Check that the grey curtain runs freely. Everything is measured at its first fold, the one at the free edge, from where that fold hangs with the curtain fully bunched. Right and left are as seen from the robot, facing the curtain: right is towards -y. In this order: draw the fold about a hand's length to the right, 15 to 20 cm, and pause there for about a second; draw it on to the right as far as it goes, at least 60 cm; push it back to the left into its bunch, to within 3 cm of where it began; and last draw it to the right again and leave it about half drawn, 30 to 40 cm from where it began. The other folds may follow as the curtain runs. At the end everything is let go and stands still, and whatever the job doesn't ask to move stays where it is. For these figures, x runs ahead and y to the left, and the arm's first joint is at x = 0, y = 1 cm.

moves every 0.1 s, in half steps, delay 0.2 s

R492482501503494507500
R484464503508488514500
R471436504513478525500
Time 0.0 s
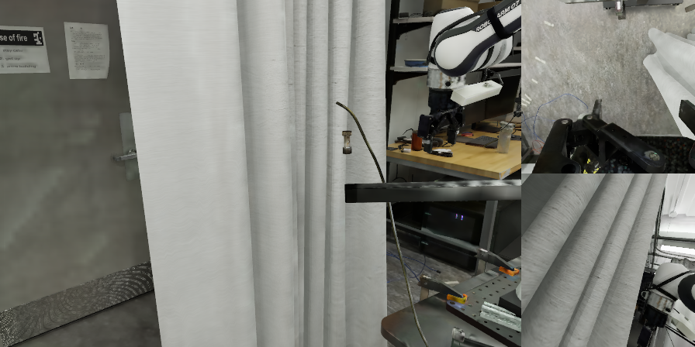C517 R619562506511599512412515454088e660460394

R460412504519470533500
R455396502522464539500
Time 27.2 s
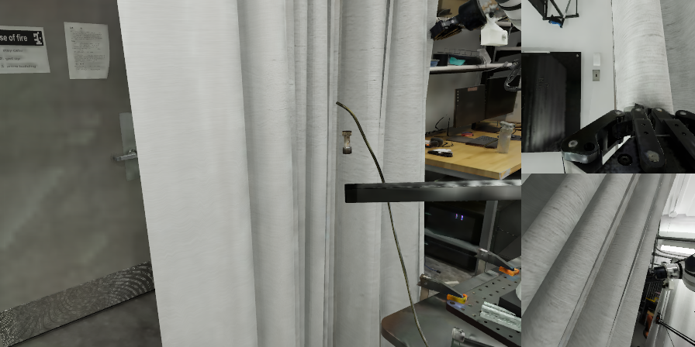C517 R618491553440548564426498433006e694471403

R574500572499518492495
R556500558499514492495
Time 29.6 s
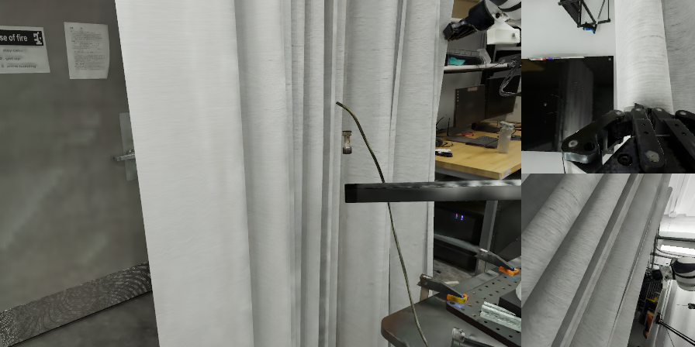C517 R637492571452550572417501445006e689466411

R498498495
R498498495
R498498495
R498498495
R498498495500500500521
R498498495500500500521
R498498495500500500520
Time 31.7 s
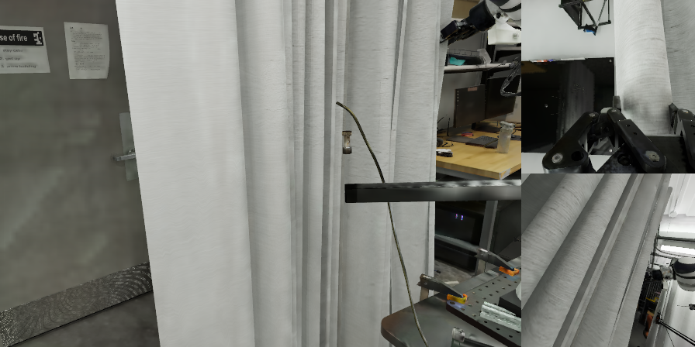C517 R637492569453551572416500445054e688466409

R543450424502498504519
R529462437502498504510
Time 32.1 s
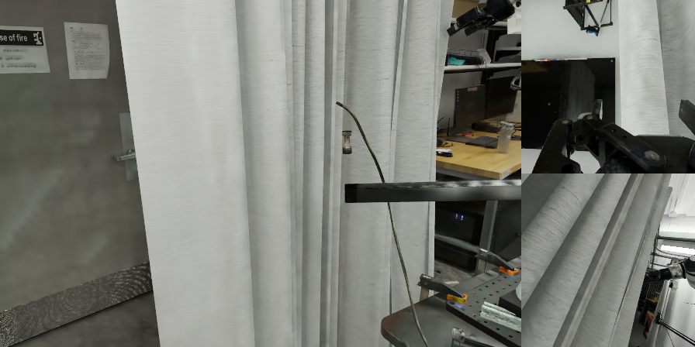C517 R645485562454551572416502445088e690469400

R514482463
R512484468
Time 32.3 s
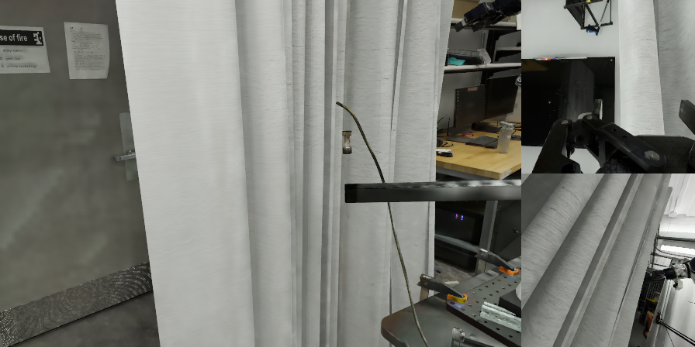C517 R648483557453551572417502445088e691471396

R510486474
R507486477
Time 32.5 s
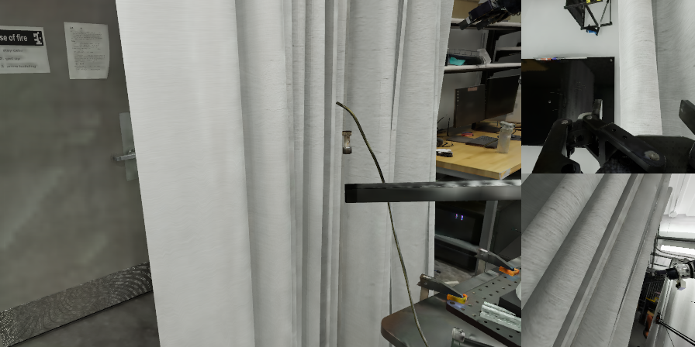C517 R650482556453551572417502444088e691472394

R505488478
R506488480
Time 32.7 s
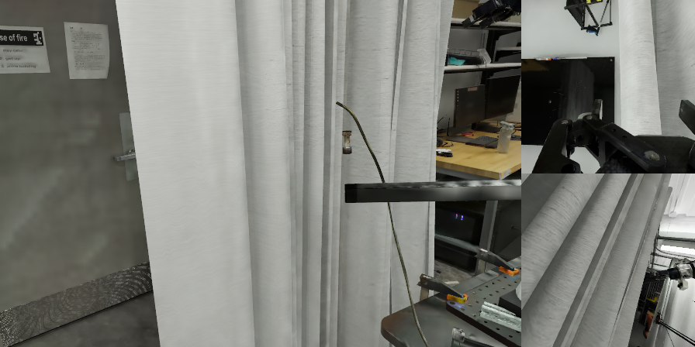C517 R651481555453551572417502444088e691473393

R506486480
R505486482
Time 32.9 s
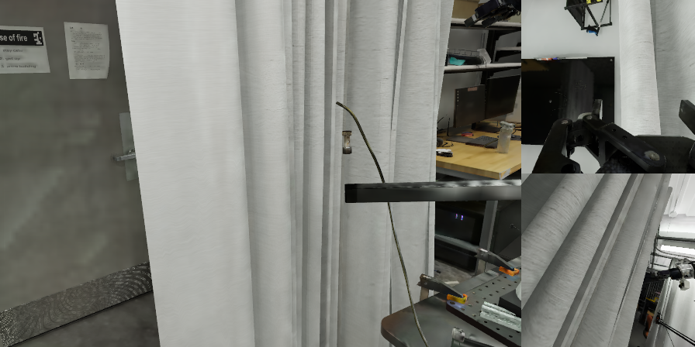C517 R652481554453551572417502444088e692473392

R500488485
R498490490
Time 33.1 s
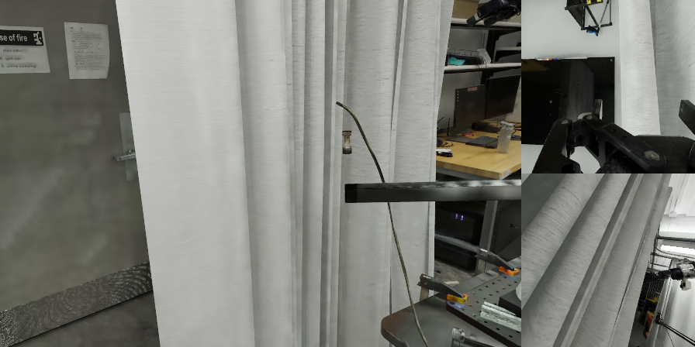C517 R653480552453551572417501444088e692474391

R494492492
R493494494
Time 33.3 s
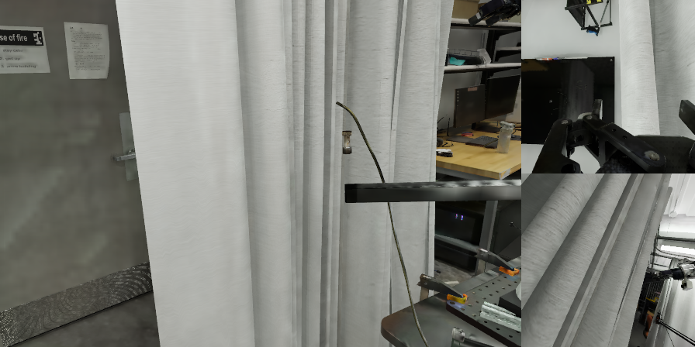C517 R654480552453551572417501444088e692474391

R493494494
R493494494
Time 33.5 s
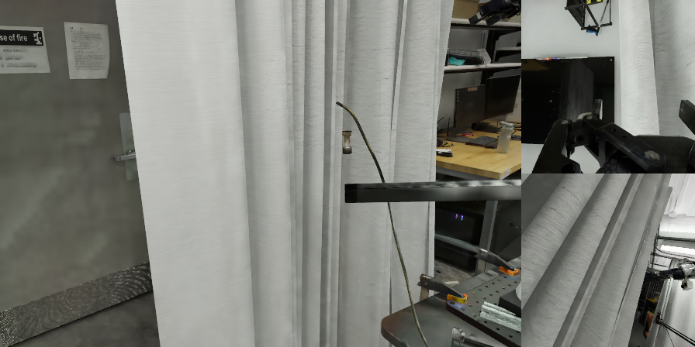C517 R653480552453551572417501444088e692474390

R496496495
R496498495
hold
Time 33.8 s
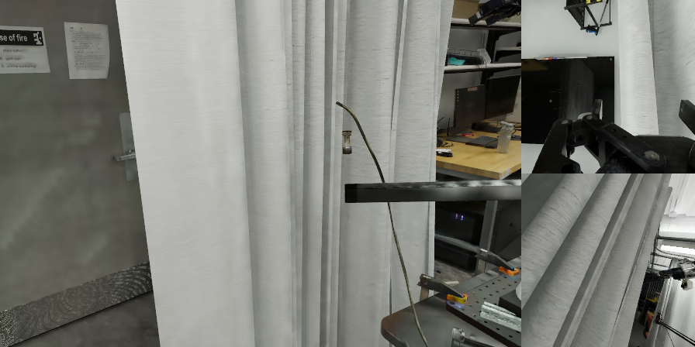C517 R653479551452550572417501444088e692474390

hold
hold
